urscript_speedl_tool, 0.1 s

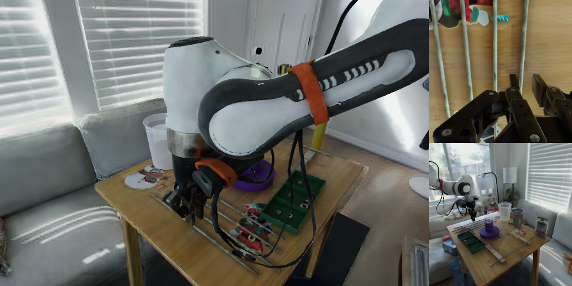R -35 390 389, 0 100 0, -67 0 -74, 23. Camera 424, 1 48 88, 100 -2 0

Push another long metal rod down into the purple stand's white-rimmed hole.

speedl(in_tool([0.003, 0.001, 0.004, 0.00, 0.00, 0.00]), a=5)
rq_move(188)
